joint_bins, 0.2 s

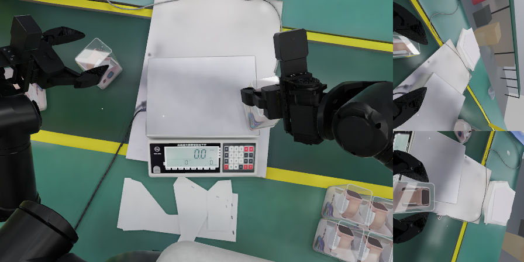R joints 77 -157 -75 -98 -132 36 -41, 479 65 249, 37 31 -87, 65 -76 0, 67. L joints 12 16 46 -133 -17 55 -81, 375 441 235, 75 -32 -58, -38 -92 0, 92. Camera 177 69 1008, 18 10 -98, 49 -87 0

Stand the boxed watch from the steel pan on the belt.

128 135 129 126 130 130 131 71 128 128 128 128 128 128 128 255
